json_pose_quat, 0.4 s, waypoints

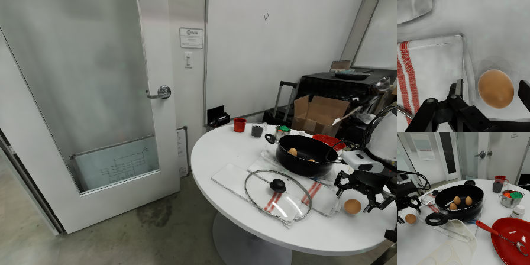R 330 44 37, 0 -2 -100, -100 0 0, 66. Camera 338 711 516, 72 -52 -46, -58 -81 1
{"arm": {"position": [0.330, 0.044, 0.037], "rotation": [0.005, 0.707, -0.707, 0.008], "gripper": 0.066}}

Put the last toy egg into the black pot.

{"arm": {"position": [0.322, 0.047, 0.034], "rotation": [0.002, 0.706, -0.708, -0.002]}}
